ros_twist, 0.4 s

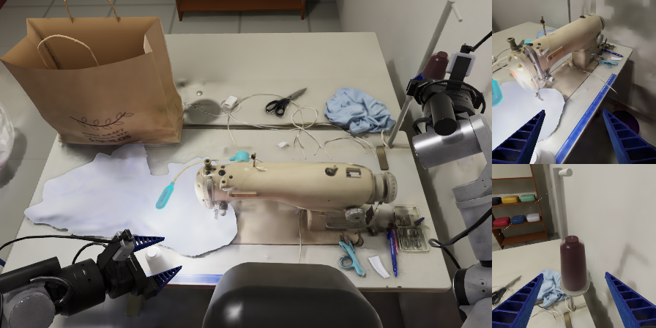R 693 -425 412, 94 -27 -22, -28 -96 -2, 87. L 322 201 244, 55 -75 -38, -81 -59 -1, 80. Camera -3 0 1021, 59 4 -81, 3 -100 -3

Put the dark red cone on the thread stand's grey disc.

right_twist: {linear: {x: -0.033, y: 0.009, z: 0.008}, angular: {x: 0.00, y: 0.00, z: 0.00}}
right_gripper: {position: 0.087}
left_twist: {linear: {x: 0.000, y: 0.000, z: 0.000}, angular: {x: 0.00, y: 0.00, z: 0.00}}
left_gripper: {position: 0.081}
